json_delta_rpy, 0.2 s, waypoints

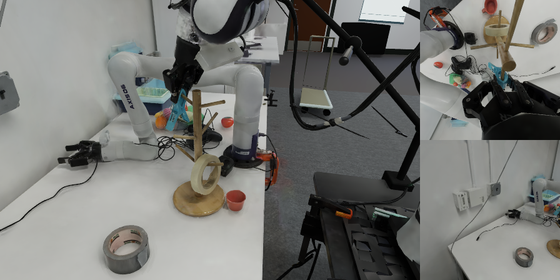R 600 -203 319, 31 -18 -93, 44 90 -2, 33. Camera 375 457 561, 18 -86 -48, -98 -21 0

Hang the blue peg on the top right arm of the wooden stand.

{"arm": {"position": {"x": -4.7, "y": 4.0, "z": 3.1}, "rotation": {"roll": 0.6, "pitch": -0.7, "yaw": -0.4}, "grip": 0.00}}
